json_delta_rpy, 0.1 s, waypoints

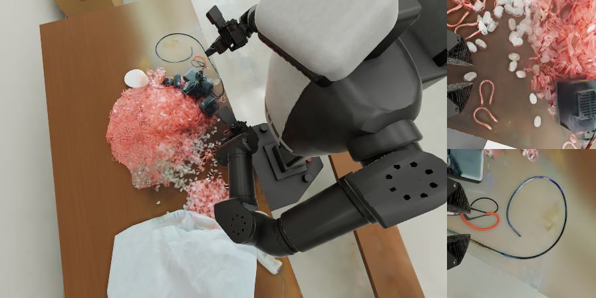R 134 -553 113, 36 -53 -77, -83 -56 0, 25. L 184 -121 31, 17 -38 -91, -92 -39 -1, 20. Camera 299 184 943, -9 -27 -96, -95 31 0

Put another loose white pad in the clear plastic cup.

{"right": {"position": {"x": 0.5, "y": 0.3, "z": 0.2}, "rotation": {"roll": -0.4, "pitch": 0.0, "yaw": 0.2}, "grip": 0.28}, "left": {"position": {"x": -0.5, "y": -3.7, "z": -1.2}, "rotation": {"roll": -0.3, "pitch": 0.2, "yaw": 0.7}, "grip": 0.23}}
